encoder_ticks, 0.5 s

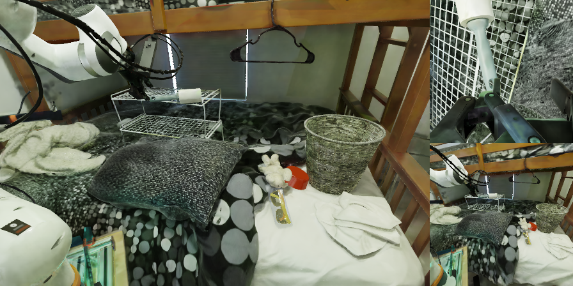R joints 44 -15 14 -133 -6 157 -84, 330 519 455, 40 47 -79, -41 -67 -61, 61. Camera 241 -357 669, 33 81 -48, 91 -41 -6
2546,1879,2210,539,1984,3832,1087,61

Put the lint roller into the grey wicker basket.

2578,1931,2199,582,1989,3872,972,60
